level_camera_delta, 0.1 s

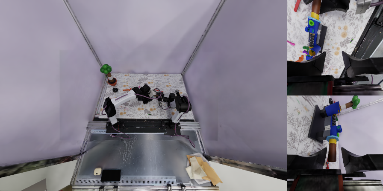R 158 880 511, -93 12 35, 1 -94 33, 57. L 29 811 409, 46 87 17, 31 2 -95, 60. Camera 972, 0 87 50, 100 0 0

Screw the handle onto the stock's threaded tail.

R500504495505500500499 L500500500500500500499
